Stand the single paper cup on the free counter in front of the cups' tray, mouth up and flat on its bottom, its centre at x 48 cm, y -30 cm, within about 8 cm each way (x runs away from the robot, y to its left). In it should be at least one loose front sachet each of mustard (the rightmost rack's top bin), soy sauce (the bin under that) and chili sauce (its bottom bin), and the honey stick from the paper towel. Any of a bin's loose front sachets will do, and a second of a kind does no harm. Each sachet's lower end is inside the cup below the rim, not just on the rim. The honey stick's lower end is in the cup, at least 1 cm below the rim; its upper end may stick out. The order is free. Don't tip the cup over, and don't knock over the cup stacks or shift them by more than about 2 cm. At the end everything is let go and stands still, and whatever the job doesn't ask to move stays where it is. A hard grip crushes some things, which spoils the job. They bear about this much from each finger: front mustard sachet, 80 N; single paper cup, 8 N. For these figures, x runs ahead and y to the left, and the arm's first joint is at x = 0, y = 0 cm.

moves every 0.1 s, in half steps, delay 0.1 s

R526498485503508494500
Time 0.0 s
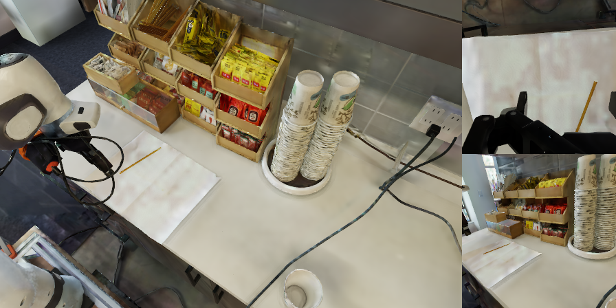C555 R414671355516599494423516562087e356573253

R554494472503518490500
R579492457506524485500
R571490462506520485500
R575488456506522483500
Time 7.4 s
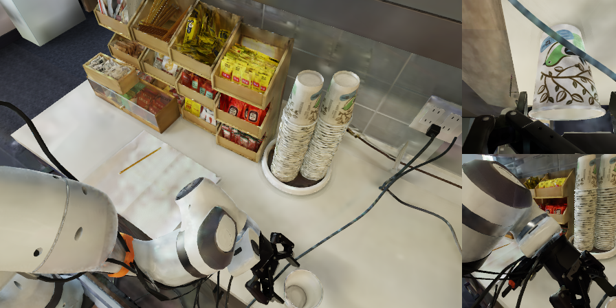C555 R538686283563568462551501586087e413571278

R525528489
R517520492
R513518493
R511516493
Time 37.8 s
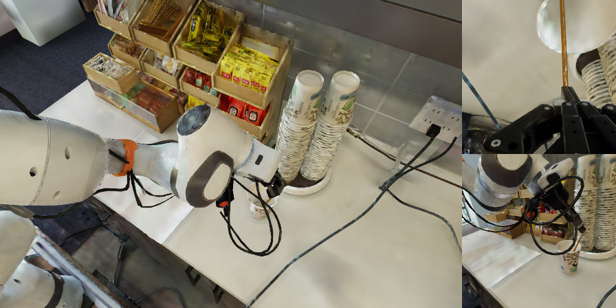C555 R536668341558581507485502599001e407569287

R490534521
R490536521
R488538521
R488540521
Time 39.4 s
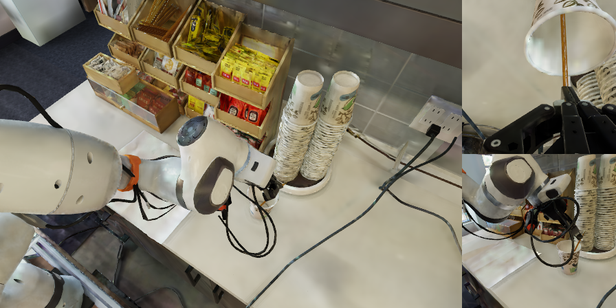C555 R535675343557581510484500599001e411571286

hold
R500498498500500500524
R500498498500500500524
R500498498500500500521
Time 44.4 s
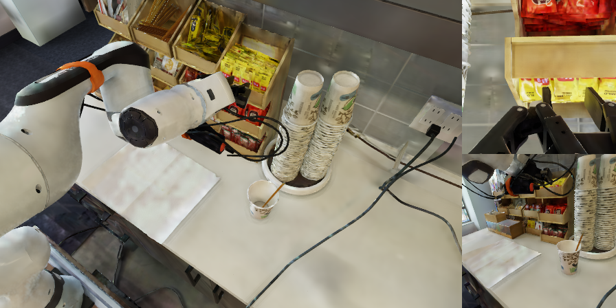C555 R508626393551541576417500555043e414574263

hold
hold
hold
hold
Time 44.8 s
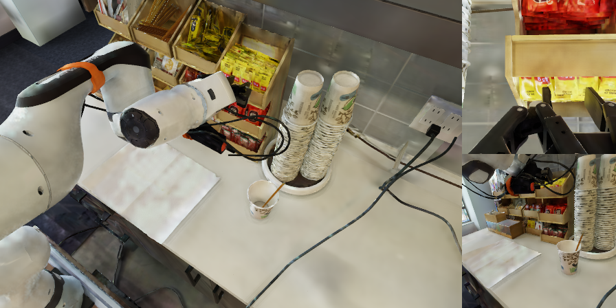C555 R508626393550541576417500555043e415575263

hold
R503506512
R507512523
R511516531
R514514536
R513506528
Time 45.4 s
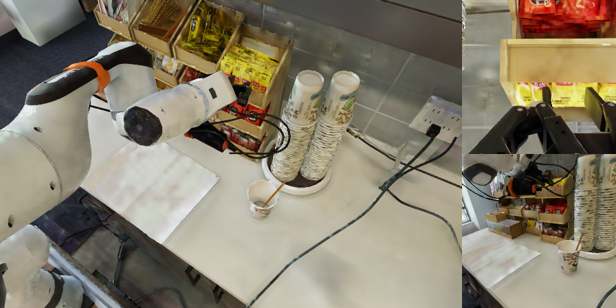C555 R509629396550541576416501555043e418576266

R515500524
R514500518
R515500514
R515498512
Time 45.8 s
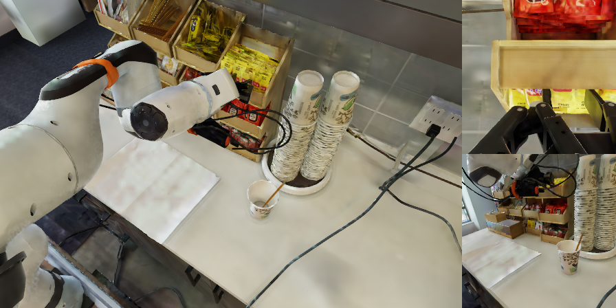C555 R510630400550541576416501554043e421576269

R515496514
R513496510
R513494512
R515494514
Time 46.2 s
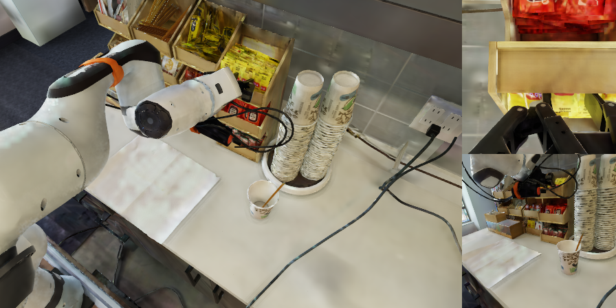C555 R511631402550541576416501554043e422577270

R513492512
R511490507
R510488503
R508488501
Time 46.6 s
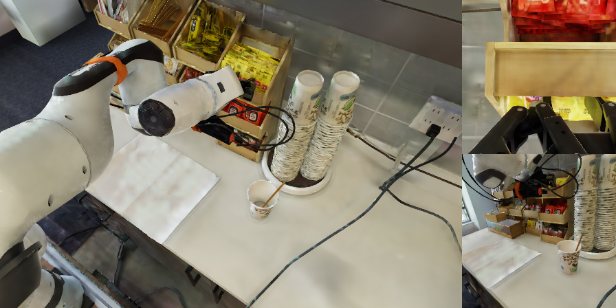C555 R512632403549541576416501554043e423577272

R508488501
R506488501
R506490501
R504492500
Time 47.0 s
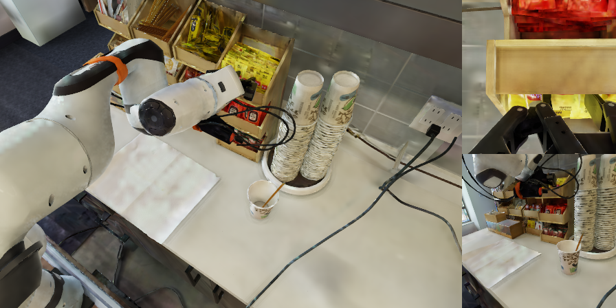C555 R513631403550541577416500555043e423577272

R502496500
hold
hold
hold
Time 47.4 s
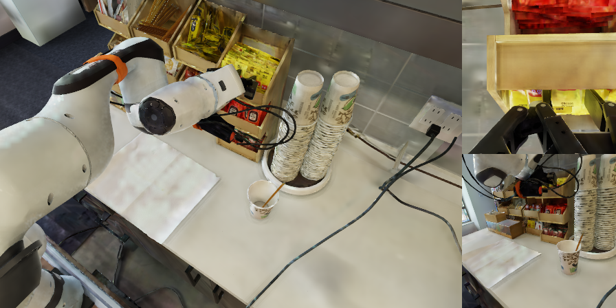C555 R513630403550541576417500555043e423577272

hold
hold
hold
hold
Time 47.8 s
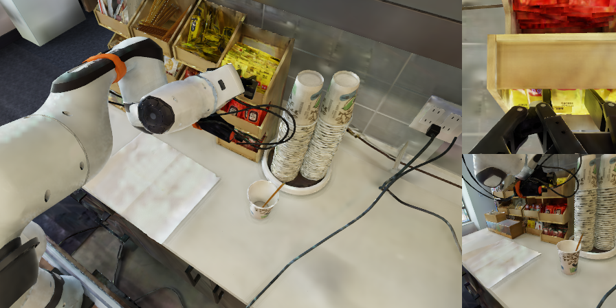C555 R513630403551541576417500555043e422577273

R500502500500500500487
R500502500500500500487
R498502500500500500491
hold
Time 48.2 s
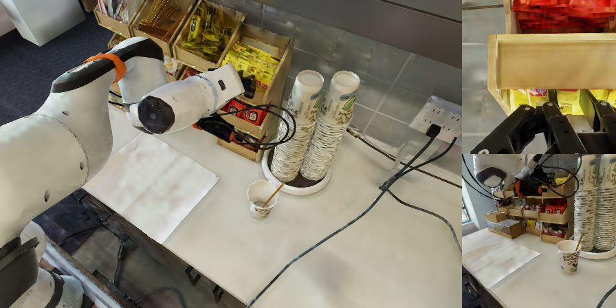C555 R513630403551541576417500556030e422577273

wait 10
R500490498
R500480498
R500466498
R500452498
R500442496
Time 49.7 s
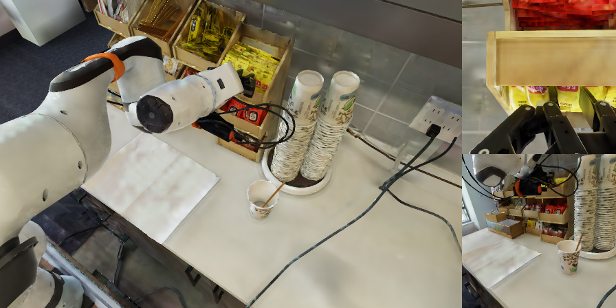C555 R513628403551540576417500556030e420576273

R500438496
R495444489
R492452483
R485470474495500506500
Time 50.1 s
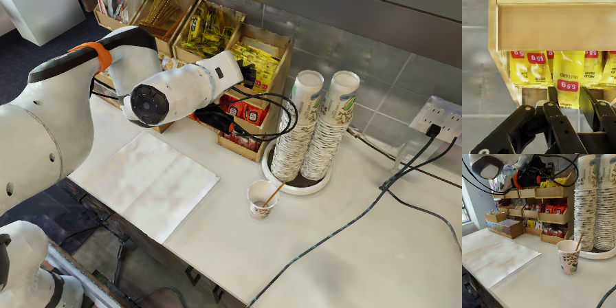C555 R512619402551539577417501555030e414573272

R481486470495500506500
R480502467495500506500
R482510478495500506500
R482512482497500508500
